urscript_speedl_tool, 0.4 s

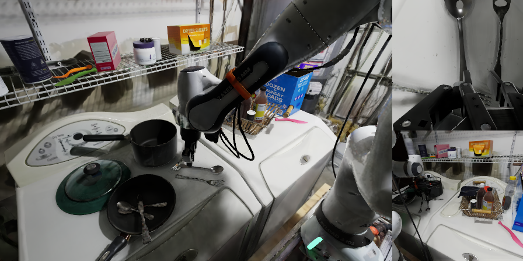R -8 509 518, 0 100 -3, -23 -3 -97, 28. Camera 557, 1 58 81, 100 -3 0

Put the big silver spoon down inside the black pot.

speedl(in_tool([-0.004, -0.008, 0.021, 0.01, -0.01, -0.06]), a=5)
rq_move(174)
